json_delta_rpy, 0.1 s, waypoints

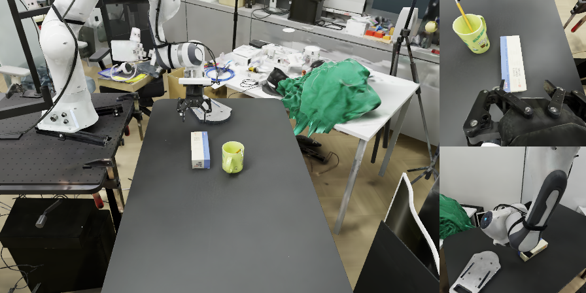R 447 82 100, -2 -62 -78, -100 3 1, 88. Camera 517 -1199 876, 3 82 -58, 100 -3 0

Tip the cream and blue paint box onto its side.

{"arm": {"position": {"x": 14.2, "y": 7.6, "z": -16.0}, "rotation": {"roll": -0.8, "pitch": -1.0, "yaw": 1.5}}}
